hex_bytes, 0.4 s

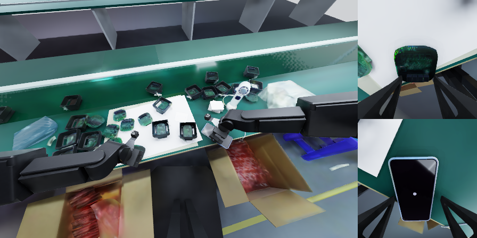R 217 530 207, -1 100 1, 61 0 79, 99. L -222 520 76, 0 100 1, 97 1 -24, 66. Base. Camera 551, 0 87 49, 100 0 0

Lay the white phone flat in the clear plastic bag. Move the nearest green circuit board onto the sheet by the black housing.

7ED7C283780E7E97E50007FF806801800800800512800800800
